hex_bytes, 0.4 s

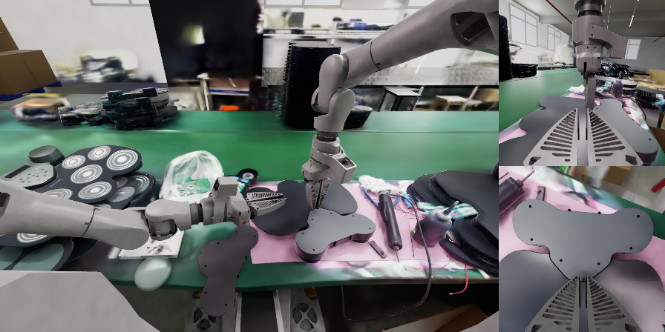R 219 494 461, 3 99 -10, -90 -1 -43, 10. L 96 448 441, 93 14 34, 35 -11 -93, 13. Base. Camera 558, 0 59 81, 100 -1 0

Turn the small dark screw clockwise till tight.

7E28197D48047EE7FBE5A90A7A25E27F681781CE1B800800800
